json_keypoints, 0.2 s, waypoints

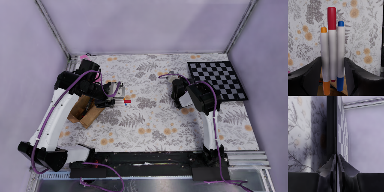R 479 -281 55, 86 -48 -17, 3 -29 96, 6. L 209 161 278, 10 -63 -77, -98 4 -17, 37. Camera -169 14 958, 51 1 -86, 0 -100 -1
{"right": {"points": [375.8, -223.2, 75.9, 478.7, -277.2, 43.0, 479.4, -284.7, 67.7]}, "left": {"points": [196.1, 235.8, 371.1, 180.4, 161.9, 273.6, 236.7, 159.4, 283.2]}}

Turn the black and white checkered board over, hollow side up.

{"right": {"points": [375.5, -223.9, 80.0, 478.5, -278.0, 49.1, 479.2, -283.9, 68.1]}, "left": {"points": [195.8, 235.9, 371.1, 181.5, 162.0, 273.7, 235.0, 159.6, 282.8]}}
